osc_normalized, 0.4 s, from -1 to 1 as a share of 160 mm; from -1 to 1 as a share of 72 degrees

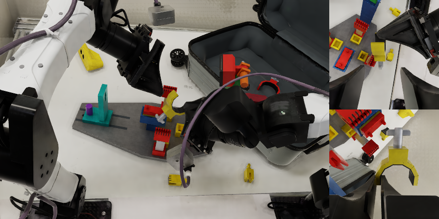R 180 34 193, 59 51 -63, 17 68 71, 7. L 191 116 267, -2 -85 -52, -92 -19 34, 53. Camera -252 190 710, 63 -15 -76, -8 -99 13

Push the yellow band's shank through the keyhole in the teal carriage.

[0.001, -0.003, -0.002, 0.001, 0.001, -0.001, 1.00, 0.000, 0.000, 0.000, 0.000, 0.000, 0.000, -0.25]
